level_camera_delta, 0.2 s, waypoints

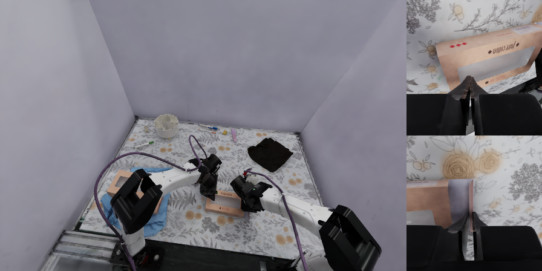R 239 785 247, 23 92 33, 97 -18 -16, 5. L 74 757 284, 38 92 4, 91 -37 -19, 0. Camera 805, 2 75 66, 100 -3 0

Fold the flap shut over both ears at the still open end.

R502499504500502495495 L489512498498500507500
